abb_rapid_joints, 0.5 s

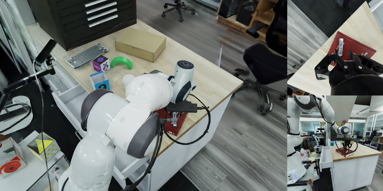R joints -18 18 21 -115 -7 133 -28, 603 29 94, 1 1 -100, -57 82 0, 48. Camera -40 -262 1017, 52 41 -75, 62 -78 0
MoveAbsJ [-18.0,17.6,21.4,-114.8,-6.9,132.5,-27.9], vmax, fine, tool0;
g_MoveTo 48.2;

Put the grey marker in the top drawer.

MoveAbsJ [-16.7,21.3,20.1,-114.7,-8.9,135.6,-26.8], vmax, fine, tool0;
g_MoveTo 48.9;
